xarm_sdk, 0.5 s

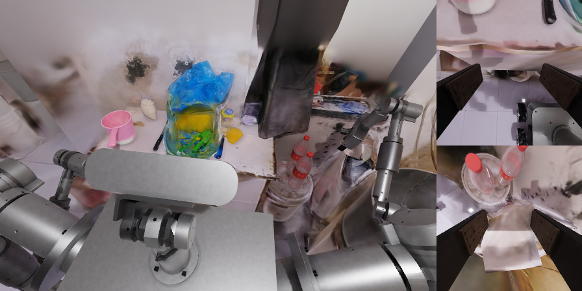R 632 -585 296, 30 0 -96, 82 -51 25, 58. L 368 446 280, 57 0 -82, 3 -100 2, 78. Camera -116 -74 982, 68 10 -72, 14 -99 0
right.set_servo_cartesian([632.0, -585.4, 296.0, 165.2, -8.8, 60.2])
right.set_gripper_position(637)
left.set_servo_cartesian([368.4, 445.7, 280.5, 178.6, -34.7, 2.6])
left.set_gripper_position(850)

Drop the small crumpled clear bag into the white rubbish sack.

right.set_servo_cartesian([655.0, -672.9, 245.9, 166.2, -17.1, 42.8])
right.set_gripper_position(586)
left.set_servo_cartesian([367.2, 448.1, 278.9, 178.7, -34.6, 2.6])
